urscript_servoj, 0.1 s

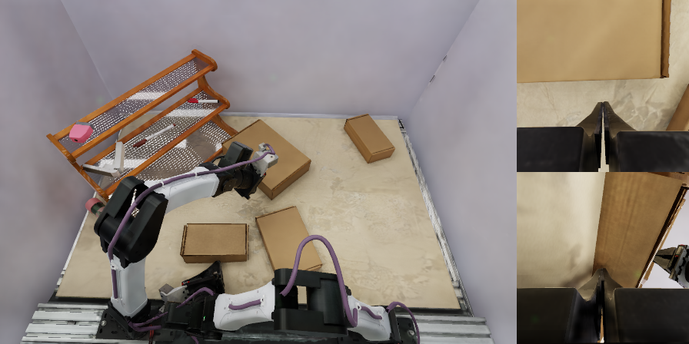R joints 89 130 80 -15 56 -32, 156 124 16, 83 23 -52, 49 17 86, 0. L joints -33 114 76 -12 9 11, 398 21 45, 44 -49 -76, -74 -67 0, 0. Camera -89 -3 856, 56 1 -83, 3 -100 0
servoj([1.5579, 2.2635, 1.3912, -0.2553, 0.9749, -0.5557]) # right
rq_move(255) # right
servoj([-0.5786, 1.9852, 1.3256, -0.2099, 0.1616, 0.1881]) # left
rq_move(255) # left

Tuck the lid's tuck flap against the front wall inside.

servoj([-0.5881, 2.0378, 1.4134, -0.2276, 0.1559, 0.1841]) # left
